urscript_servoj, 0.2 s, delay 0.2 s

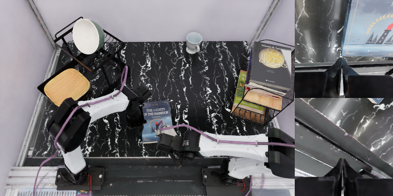R joints 75 75 44 -50 10 35, 60 -108 64, 22 12 -97, 62 -78 4, 0. L joints -44 102 67 -51 8 -55, 187 57 57, -4 -15 -99, 19 -97 14, 0. Camera -172 10 975, 50 1 -86, 1 -100 -1
servoj([1.3057, 1.3066, 0.7755, -0.8672, 0.1695, 0.6188]) # right
rq_move(255) # right
servoj([-0.7705, 1.7837, 1.1731, -0.8926, 0.1383, -0.9610]) # left
rq_move(255) # left

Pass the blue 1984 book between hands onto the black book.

servoj([-0.7259, 1.9932, 1.5476, -1.0737, 0.1122, -0.8338]) # left
